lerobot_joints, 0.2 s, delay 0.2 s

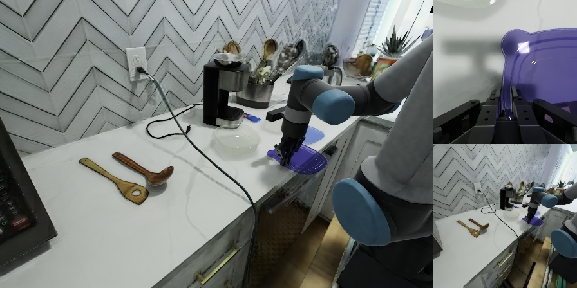R joints -213 -91 144 -143 -90 -26, 351 -68 29, 0 0 -100, -13 -99 1, 12. Camera 86 547 477, 58 -61 -54, -70 -71 5
{"j1.pos": -212.9, "j2.pos": -90.6, "j3.pos": 143.6, "j4.pos": -143.0, "j5.pos": -90.1, "j6.pos": -25.7, "grip.pos": 14}

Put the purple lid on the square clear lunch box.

{"j1.pos": -212.9, "j2.pos": -95.6, "j3.pos": 141.4, "j4.pos": -135.8, "j5.pos": -90.1, "j6.pos": -25.7, "grip.pos": 0}
